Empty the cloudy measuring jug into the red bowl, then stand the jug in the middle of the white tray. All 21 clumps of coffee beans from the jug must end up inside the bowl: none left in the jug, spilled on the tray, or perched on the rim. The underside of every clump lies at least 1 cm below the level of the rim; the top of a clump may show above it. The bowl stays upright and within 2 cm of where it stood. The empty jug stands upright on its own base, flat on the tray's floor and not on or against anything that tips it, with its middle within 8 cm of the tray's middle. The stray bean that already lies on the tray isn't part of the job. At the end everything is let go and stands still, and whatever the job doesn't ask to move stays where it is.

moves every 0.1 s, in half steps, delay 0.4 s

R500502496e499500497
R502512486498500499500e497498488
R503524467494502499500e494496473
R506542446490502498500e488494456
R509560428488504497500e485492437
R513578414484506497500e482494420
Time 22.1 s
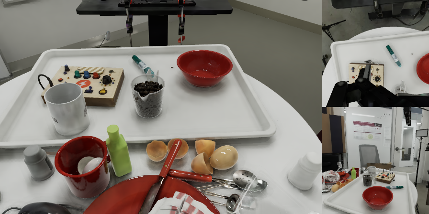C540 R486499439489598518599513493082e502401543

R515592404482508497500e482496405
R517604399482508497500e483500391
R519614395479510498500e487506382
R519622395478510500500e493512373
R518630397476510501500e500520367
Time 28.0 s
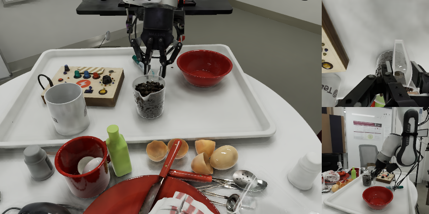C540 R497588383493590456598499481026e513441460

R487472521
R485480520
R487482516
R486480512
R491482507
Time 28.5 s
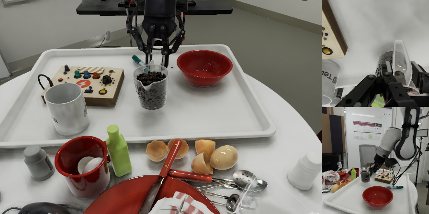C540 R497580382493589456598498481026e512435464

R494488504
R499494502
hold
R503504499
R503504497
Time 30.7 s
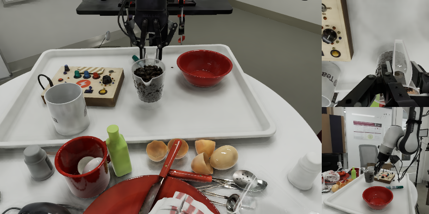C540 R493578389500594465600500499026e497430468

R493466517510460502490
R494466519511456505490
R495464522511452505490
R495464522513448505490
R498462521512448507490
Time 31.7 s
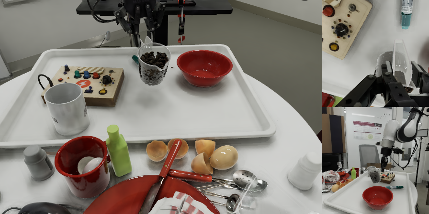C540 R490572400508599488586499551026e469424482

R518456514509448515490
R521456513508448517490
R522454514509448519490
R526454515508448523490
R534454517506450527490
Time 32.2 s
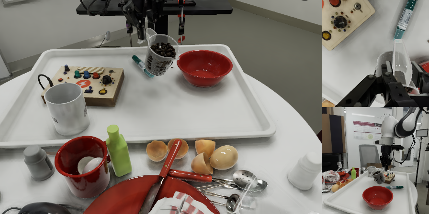C540 R493569406503600499564498577026e469422485

R540456519506450531490
R544460523508458538490
R547464527508466543490
R540470513508480549490
R532478496505490550490
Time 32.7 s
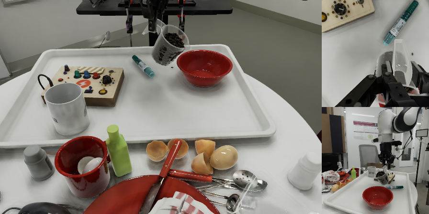C540 R498564410490599507537498593026e476419485

R526482480504496552490
R526490470503500549490
R531500468505502545490
R536510467504502541490
R536514467506504537490
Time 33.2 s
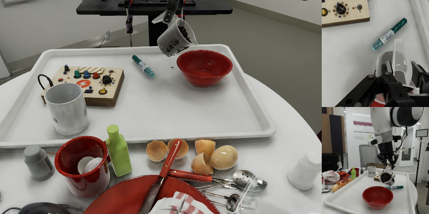C540 R505561416459590512522497597026e488418481

R535514469505504535490
R535512469505504535490
R535512469506502533490
R538510473504502532490
R538508473504502532490
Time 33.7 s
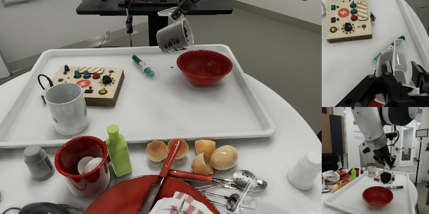C540 R510559415434574516522499598026e499426471

R540506473503502534490
R539506475505502535490
R541506476505504535490
R541508476505504535490
R541510476505504535490
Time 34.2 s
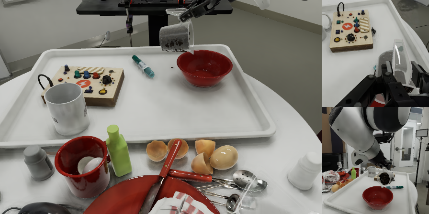C540 R515558413420556519522499598026e510437463

R541512476505502535490
R538512477506502533490
R535514478505502530490
R530514480507502525490
R526514480506502522490
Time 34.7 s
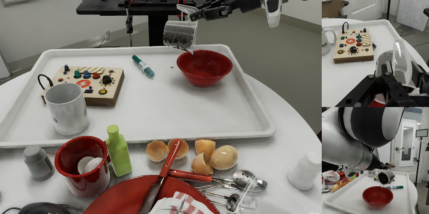C540 R521557411409535521522499598026e523450459

R525514482507502520490
R523514482507502520490
R522516483507502518490
R519518486506502511490
R514518488505502504490
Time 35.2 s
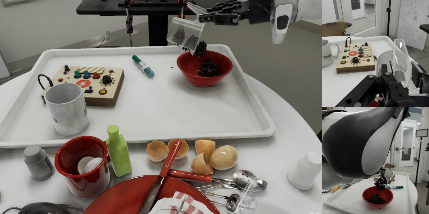C540 R525557410404518522522501598026e534463458

R507516490
R502512490
R500510489
R501510492
R501510494
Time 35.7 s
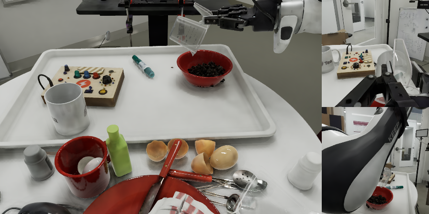C540 R528557409403510522522501597026e539472458

R501510498
R500506500
hold
hold
R503496499
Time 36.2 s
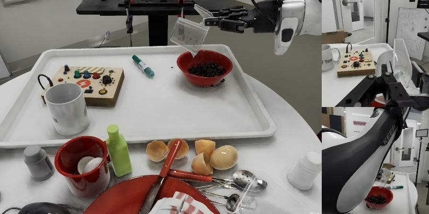C540 R528558408403510523523500597026e539473458

hold
hold
hold
hold
hold
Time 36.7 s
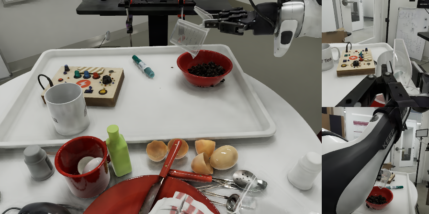C540 R528559408403510523523500597026e539474458

R493494501499500493490
R490490502495500485490
R480486500493500471490
R472484504490500457490
R460482507488502447490
R453478515486502442490
R446482520482504440490
R443486526482502440490
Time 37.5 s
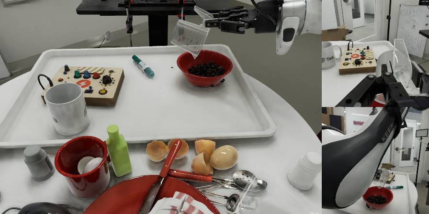C540 R528558405404518522522499598026e535468458

R443490528482502440490
R443494528483502443490
R445498527485502444490
R446500525485502444490
R449502522487502444490
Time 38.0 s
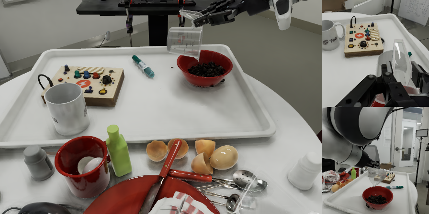C540 R519557401416551520522499597026e518446459

R451504518487502444490
R452506516487502444490
R455508514485502444490
R456512512485502444490
R457514508485502444490
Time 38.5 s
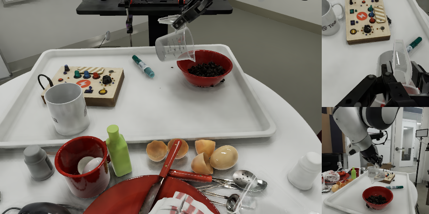C540 R507559398438577515523499597026e500431467

R460518507485502444490
R464522502483504443490
R469526502483504443490
R472528499484504441490
R480536496484504441490
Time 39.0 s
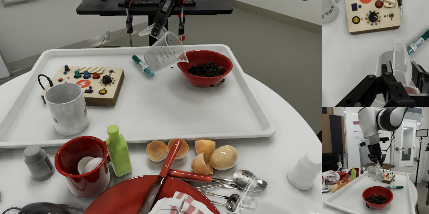C540 R494564396467594509522499598026e485425475

R485544489484504441490
R492552488483504438490
R496554483483506438490
R502552481482506440490
R505546474481508446490
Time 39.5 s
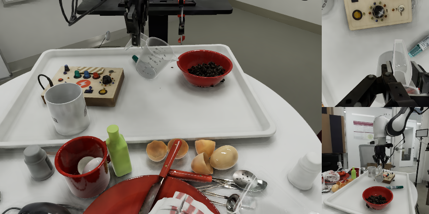C540 R484570395499600502521498598026e468428480

R511528470485508459490
R516520468484508465490
R519512467487508469490
R517504470489508476490
R512502472491508481490
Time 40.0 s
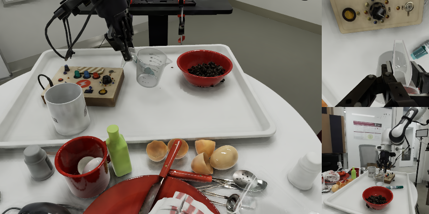C540 R480582397529596497520497598026e449441483

R510502476492508488490
R509500478493508491490
R509498480494508493490
R507500479493508495490
R504500480493508495490
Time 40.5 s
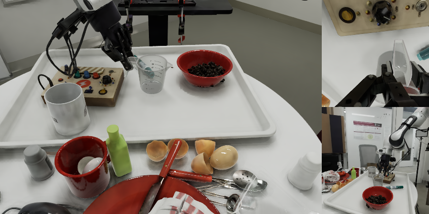C540 R481587396540592494520498598026e441450486

R505500483495508496490
R505500483495508496490
R504498484495508496490
R504498484495508496490
R504498484495508496490
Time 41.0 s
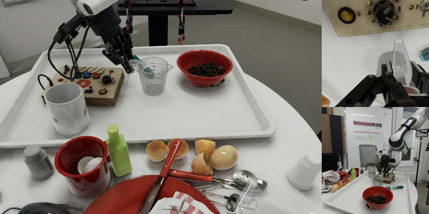C540 R482588395541591493520498598026e440452485

R504498484495508496490
R504496486494506498490
R502496490
R500494496
R498494499
R497496501
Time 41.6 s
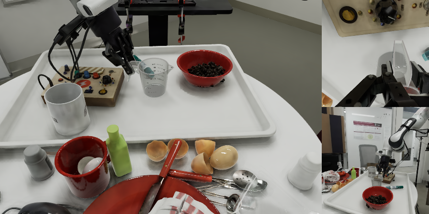C540 R482589394542590491522499597026e439453485

R498496504
R498496504
R498496504
R498496504
R498496504
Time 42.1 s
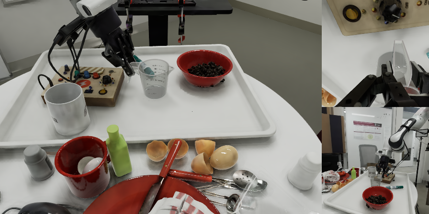C540 R482588393542590489523500597026e439454485

R498496504
R498496504
R498496504502500501523
R498496504502500501523
R500498504502500501523
R502498505502500501515
R502500505503500499507
R503500503
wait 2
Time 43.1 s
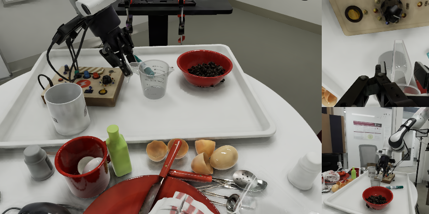C540 R482588393542590489523501597050e439453485

hold
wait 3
R493480501500500500520
R487458501500500500520
R474418504500500500530
R463384510500500500521
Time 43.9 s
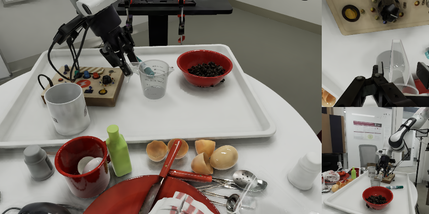C540 R482588393542590490523500597049e439452486

R458372517499500502512
R456374522
R469416522
R484454517
R495484511
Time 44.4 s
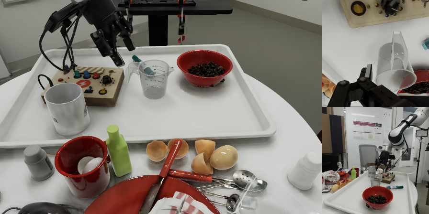C540 R478575392543590490524499597082e439446490

R502496505
hold
R496496498
R495496496
R495496496
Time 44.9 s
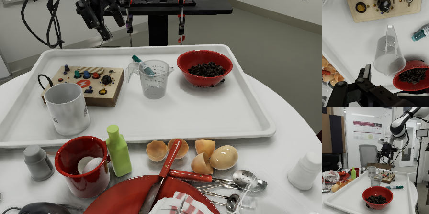C540 R475564395542591491524499597082e441438497

R498498495
hold
hold
hold
hold
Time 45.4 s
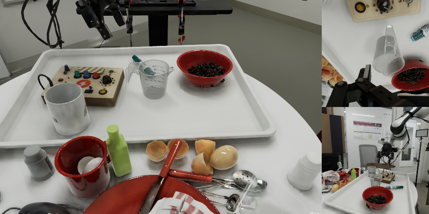C540 R474564395542590490523499597082e441438498

hold
hold
hold
hold
hold
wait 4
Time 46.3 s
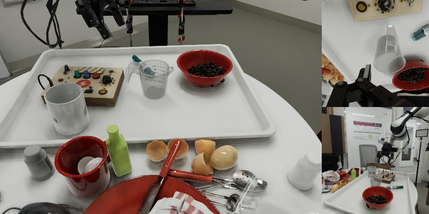C540 R475564395542590490524500597082e441438498

done
